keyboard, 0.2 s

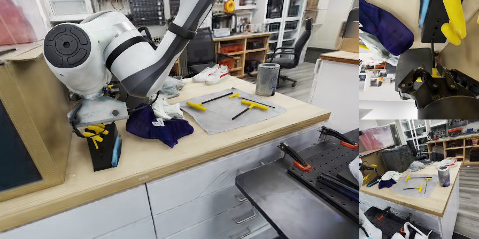R -274 217 570, -29 57 77, -94 -2 -33, 45. Camera 374, -3 47 88, 100 6 0

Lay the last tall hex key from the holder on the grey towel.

> a4 f8 w10 x1
